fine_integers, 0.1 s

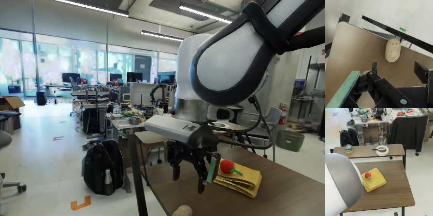R 570 328 118, -2 -1 -100, 90 43 -2, 68. Camera 277 547 371, 89 -42 -17, -42 -91 5
57002,32816,11782,-16752,-26411,300,6834

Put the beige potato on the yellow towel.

57640,33215,10794,-17093,-26307,65,6779
